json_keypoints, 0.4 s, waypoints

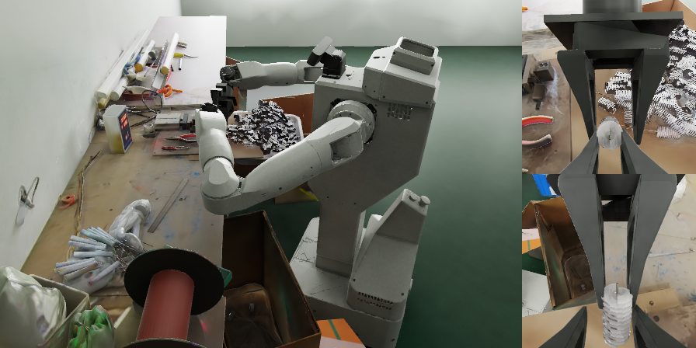R 542 -17 155, -23 84 -49, 97 26 -1, 36. L 542 3 171, 22 -84 -49, -97 -25 -2, 17. Camera -223 1478 1021, 30 -77 -56, -93 -37 0
{"right": {"points": [569.6, -117.3, 213.9, 515.1, -24.0, 154.8, 568.9, -9.5, 154.4]}, "left": {"points": [515.0, 104.3, 229.3, 524.0, -1.5, 170.5, 559.7, 7.5, 171.2]}}

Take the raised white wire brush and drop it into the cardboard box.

{"right": {"points": [626.1, -186.0, 241.6, 583.8, -118.2, 147.8, 638.1, -105.1, 149.4]}, "left": {"points": [463.1, 147.0, 222.3, 461.6, 49.2, 151.2, 491.8, 52.8, 152.1]}}
